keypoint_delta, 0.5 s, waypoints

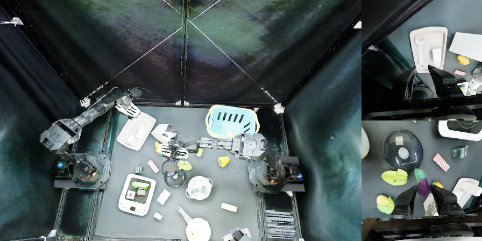R -40 1177 313, -19 98 -9, -97 -17 18, 33. L -270 1121 518, 0 100 0, 87 0 -50, 32. Camera 1248, 1 91 41, 100 -1 0

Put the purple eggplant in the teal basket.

R577427537459492498535507508 L500500500496500502504500498
